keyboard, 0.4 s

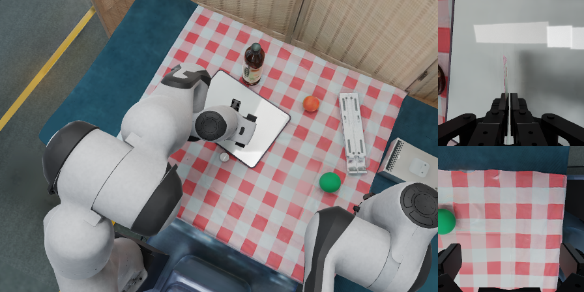R 304 887 83, 1 100 -2, -43 -1 -90, 85. L 43 1107 441, 19 89 41, -38 45 -81, 2. Camera 1188, 0 95 30, 100 0 0

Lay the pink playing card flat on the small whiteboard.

L> d9 f1 w8 i1 l1 x2
